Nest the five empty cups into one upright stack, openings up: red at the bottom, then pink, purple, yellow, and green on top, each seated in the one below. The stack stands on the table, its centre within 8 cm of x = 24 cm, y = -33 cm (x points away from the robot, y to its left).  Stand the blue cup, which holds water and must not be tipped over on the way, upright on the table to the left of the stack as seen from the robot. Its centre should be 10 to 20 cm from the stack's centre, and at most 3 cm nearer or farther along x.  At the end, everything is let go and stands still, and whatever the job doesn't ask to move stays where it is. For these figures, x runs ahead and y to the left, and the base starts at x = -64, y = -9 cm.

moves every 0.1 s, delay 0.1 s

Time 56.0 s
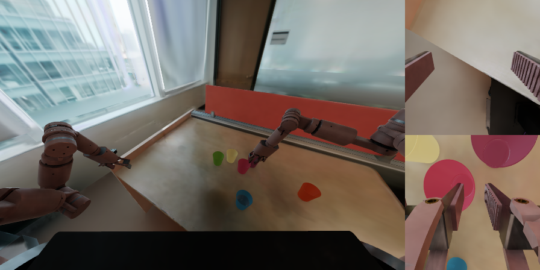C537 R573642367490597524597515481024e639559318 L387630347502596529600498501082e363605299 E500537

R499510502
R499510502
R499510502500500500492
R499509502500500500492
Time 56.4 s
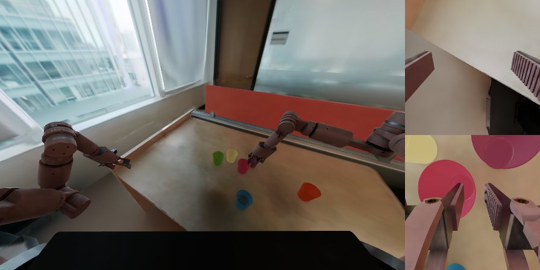C537 R573645368490597524597515481023e638561318 L387630347502596529600498501082e363605299 E500537

R499505501500500500479
R500502500500500500483
R500500500500500500493
hold
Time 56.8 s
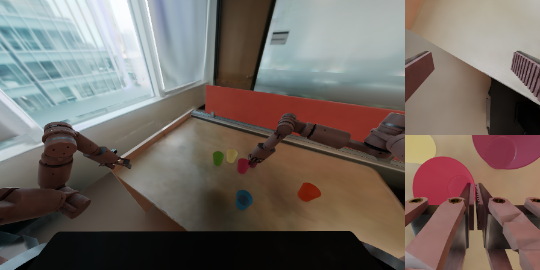C537 R572647368490597524597515481003e638562318 L387630347502596529600498501082e363605299 E500537

hold
hold
R500491500
R500483500
R507473497
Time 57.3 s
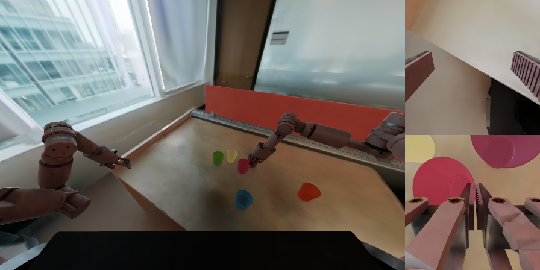C537 R573646367490597523597514481003e638561318 L387630347502596529600498501082e363605299 E500537

R513466493500499500498
R523466489500498500498
R530468485
R535470482500498500498
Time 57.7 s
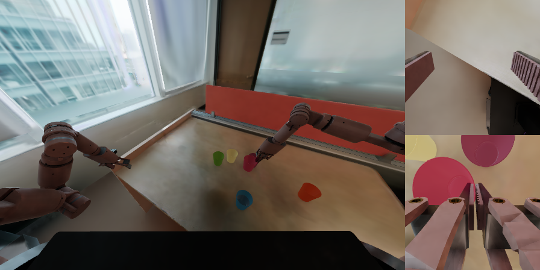C537 R580633363490597522597514482002e645553314 L387630347502596529600498501082e363605299 E500537

R536471482
R536472482501499500498
R535472482501498499498
R536471482
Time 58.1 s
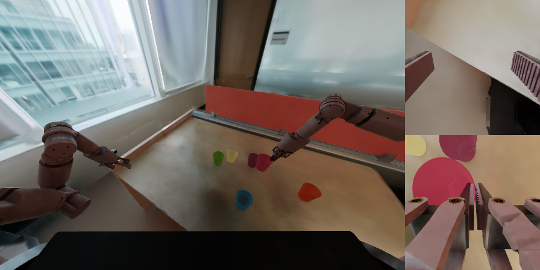C537 R596619354489597522598514486002e659544301 L387630347502596529600498501082e363605299 E500537

R535471482500499500498
R532474484500498500498
R530476485
R517486492
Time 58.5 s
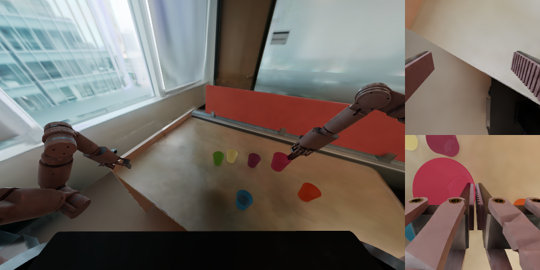C537 R610608346489597521598514489002e666538289 L387630347502596529600498501082e363605299 E500537

R505496499
hold
hold
hold
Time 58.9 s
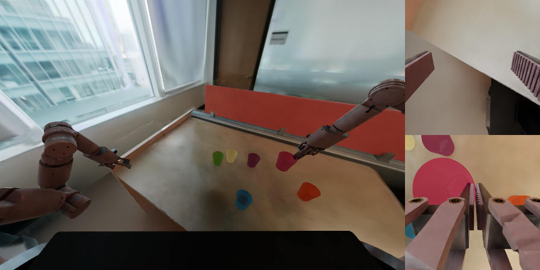C537 R611607346489597522598514488002e668536285 L387630347502596529600498501082e363605299 E500537

R502502498500499500498e502499496
R509508494499498501498e505498487
R520514490498497501498e509497477
R529518485498497501499e511494468
R535521480498497501499e511491461
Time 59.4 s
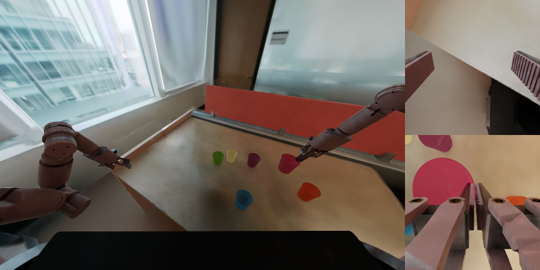C537 R616610343487597520599515493002e670535279 L387630347502596529600498501082e363605299 E500537

R540521478499497501499e508488457
R543520475e505485456
R546517474500500500499e501484456
R543513476501500499499e498484459
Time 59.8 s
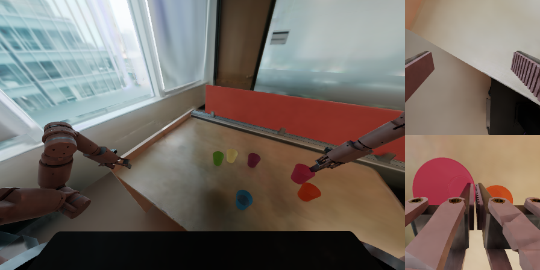C537 R633619334484597519599516498002e673530261 L387630347502596529600498501082e363605299 E500537

R539510478502501498499e495485465
R531507482e495488473
R518503489501501499499e496493486
R507501496e498497494
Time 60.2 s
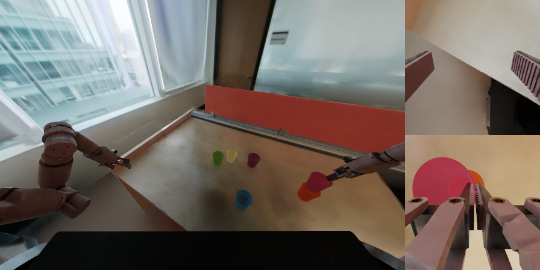C537 R648622326486597522599514498002e672525248 L387630347502596529600498501082e363605299 E500537

R502500499
hold
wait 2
R500505500
R499510499
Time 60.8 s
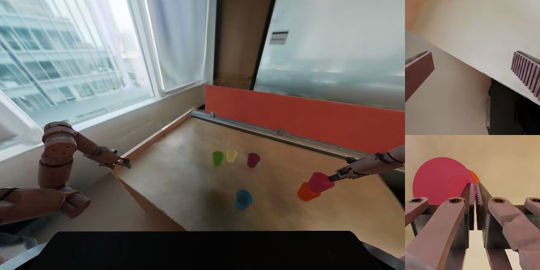C537 R648623326486597522599514498002e672524247 L387630347502596529600498501082e363605299 E500537

R499512499
R500512500
R500512500499499499499
R500512499
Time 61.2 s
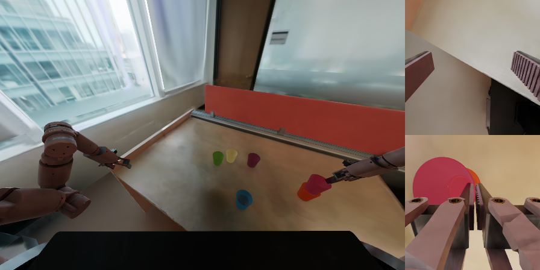C537 R648628326486597522599514499002e672524248 L387630347502596529600498501082e363605299 E500537

R499512499
R500512499
R500512500
R500512500
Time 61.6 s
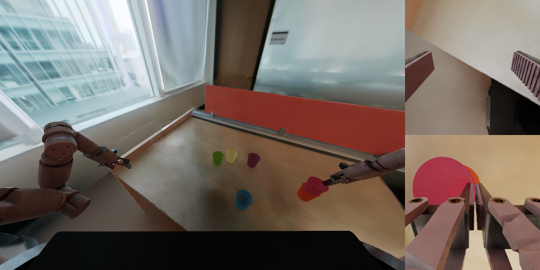C537 R648633326487597521599514499002e672525251 L387630347502596529600498501082e363605299 E500537

R500512499
R500511499
R500512499
R500512500
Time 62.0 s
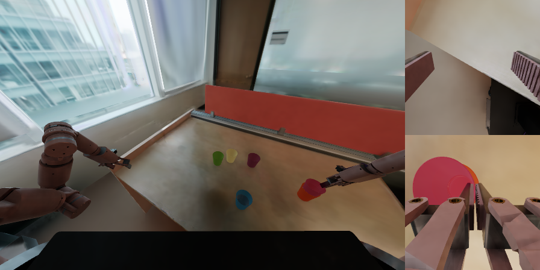C537 R648638326487597521599514499002e672526253 L387630347502596529600498501082e363605299 E500537

R500511500
R500509500
R500504499500500500529
R500501499500500500529
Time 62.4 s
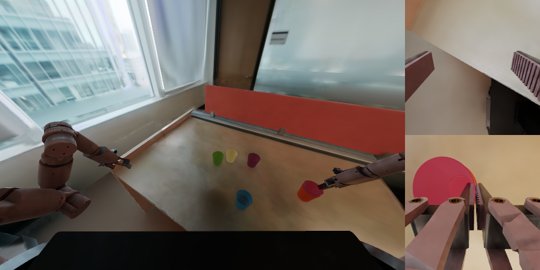C537 R648642326487597521599514499005e673526255 L387630347502596529600498501082e363605299 E500537

R500499500500500500522
R500498500500500500506
R500490500
R500483500
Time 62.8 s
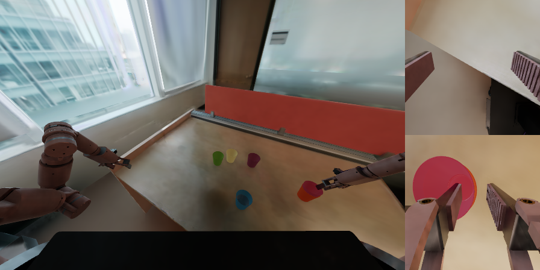C537 R648641324487597520599514499029e673526255 L387630347502596529600498501082e363605299 E500537

R493473509
R485466517
R480469522
R477474524
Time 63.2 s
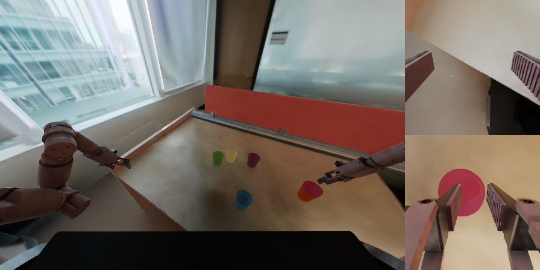C537 R644630329487597520599514498029e673526254 L387630347502596529600498501082e363605299 E500537

R486486514
R496496505
hold
hold
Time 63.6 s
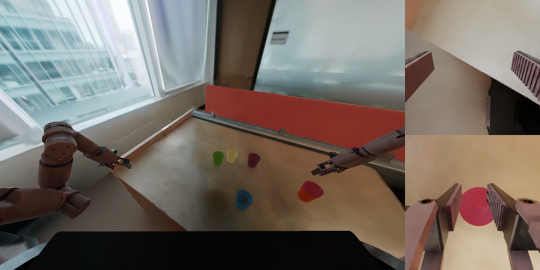C537 R639624335487597521599514499029e673528259 L387630347502596529600498501082e363605299 E500537

hold
R499501504e500502504
R496503514e500507516
R490507528500499499500e500513531
R482509540e497519544
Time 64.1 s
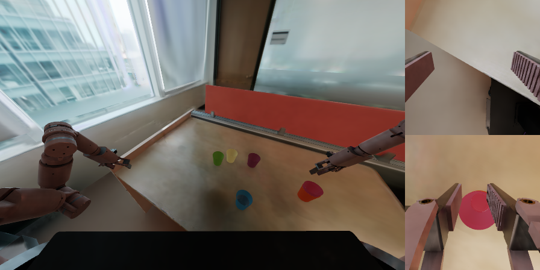C537 R638626338488597521599513499029e673531264 L387630347502596529600498501082e363605299 E500537

R473511548501498500500e492523552
R463512554e485526558
R454514552e477529560
R447515548e470529558
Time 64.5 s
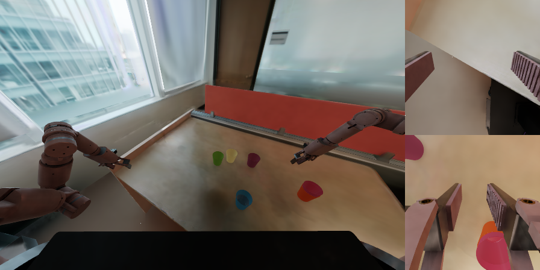C537 R626631359488597522599512500029e668540286 L387630347502596529600498501082e363605299 E500537

R443513542501500501500e466526553
R443511534500501502500e464523544
R449510525e465520536
R459507516499501501500e472515526
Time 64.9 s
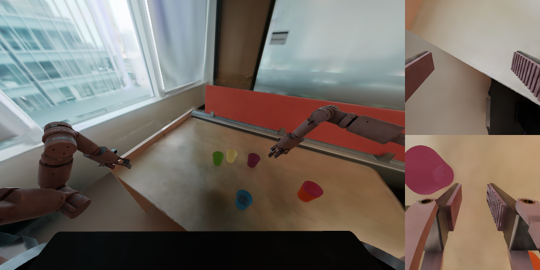C537 R602637377487597521599513499029e654551307 L387630347502596529600498501082e363605299 E500537

R475504508e482508515
R490502503e493502505
R498500501
hold
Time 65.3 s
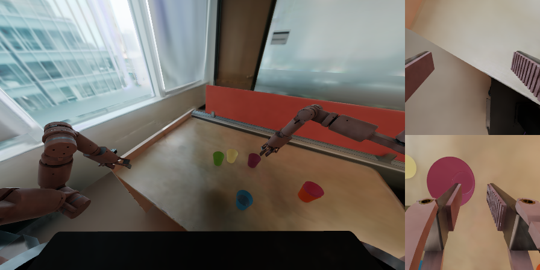C537 R595637379487597521599514498029e648554312 L387630347502596529600498501082e363605299 E500537

hold
hold
R500505500500500500494
R500509501500500500494
R500510501500500500495
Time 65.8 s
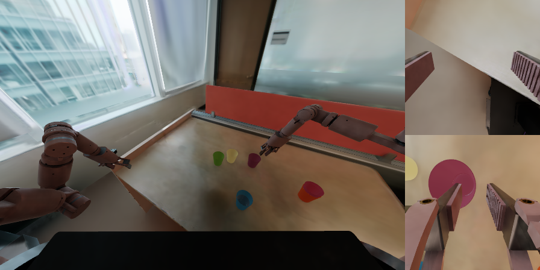C537 R595638380486597522599515498027e648554312 L387630347502596529600498501082e363605299 E500537

R500510501
R499510502
R499510502
R499510502
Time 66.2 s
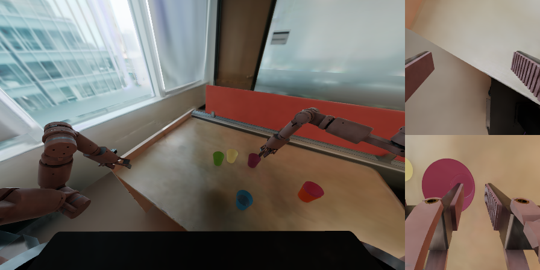C537 R595642380486597522599515498024e647556313 L387630347502596529600498501082e363605299 E500537

R499511502
R499510501500499500492
R499510501500499500492
R499506501500500500479
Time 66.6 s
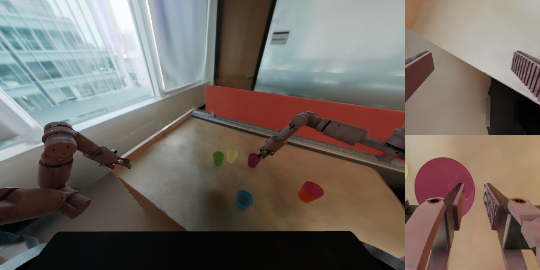C537 R594646381486597522599515499020e646558313 L387630347502596529600498501082e363605299 E500537

R499501500500500500483
R500500500500500500493
hold
hold
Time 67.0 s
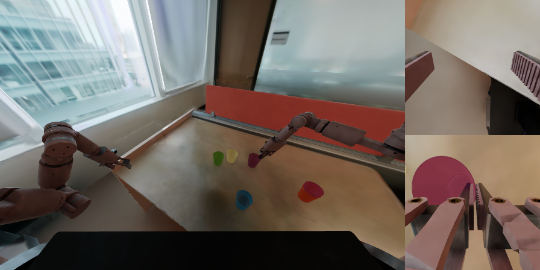C537 R594647381486597522599515499003e646558313 L387630347502596529600498501082e363605299 E500537

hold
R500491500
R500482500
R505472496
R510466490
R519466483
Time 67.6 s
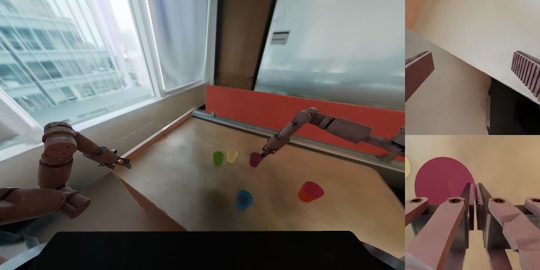C537 R597638378487597521599514499000e650554310 L387630347502596529600498501082e363605299 E500537

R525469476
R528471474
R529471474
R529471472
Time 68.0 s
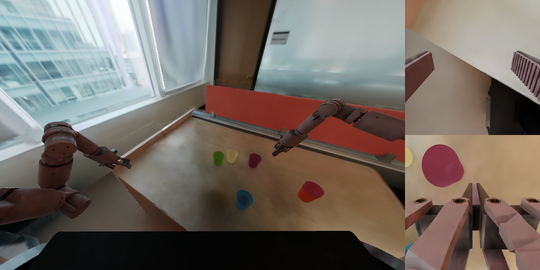C537 R606627369486597521599514499000e658546302 L387630347502596529600498501082e363605299 E500537

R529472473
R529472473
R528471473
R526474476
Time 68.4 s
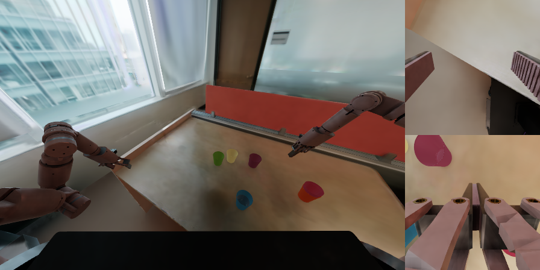C537 R619613355487597521599514499000e667538287 L387630347502596529600498501082e363605299 E500537

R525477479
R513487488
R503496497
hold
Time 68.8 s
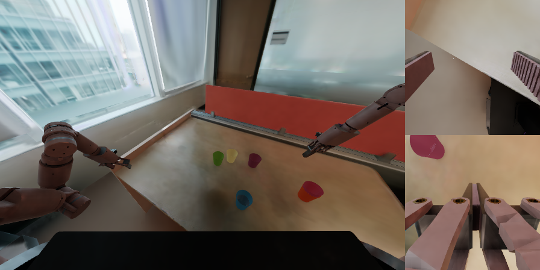C537 R625607349487597521599514498000e671535279 L387630347502596529600498501082e363605299 E500537

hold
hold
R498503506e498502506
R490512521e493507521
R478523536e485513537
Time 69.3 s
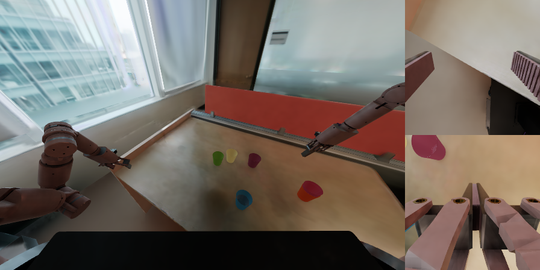C537 R624608352487597521599514499000e669536282 L387630347502596529600498501082e363605299 E500537

R467535545e477520548
R458544546e470526551
R453549540e466530548
R454547530e466530539
